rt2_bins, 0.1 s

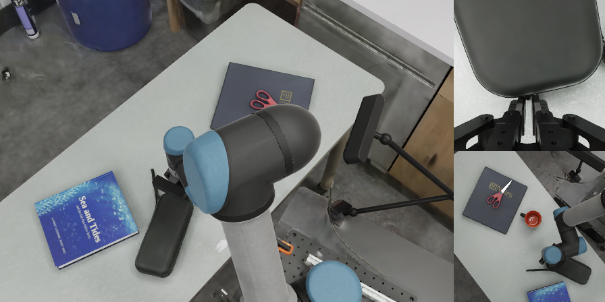R 466 -121 34, 1 0 -100, 100 4 1, 6. Camera 51 342 1304, 26 -43 -86, -85 -52 0

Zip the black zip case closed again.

0 129 128 128 129 128 131 255
